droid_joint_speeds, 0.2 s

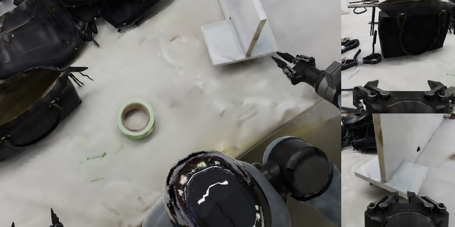R joints -115 70 80 115 31 -16 -39, 281 -486 96, 85 10 -51, 11 -99 0, 18. L joints 108 -81 -73 -135 -13 33 46, 301 331 112, 79 -22 -57, -26 -96 1, 103. Camera 5 94 1455, 22 -16 -96, -58 -81 0

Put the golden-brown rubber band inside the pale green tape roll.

[0.10, 0.33, -0.38, 0.01, -0.29, 0.23, 0.34, 0.83, 0.00, 0.00, 0.00, 0.00, 0.00, 0.00, 0.00, 0.00]
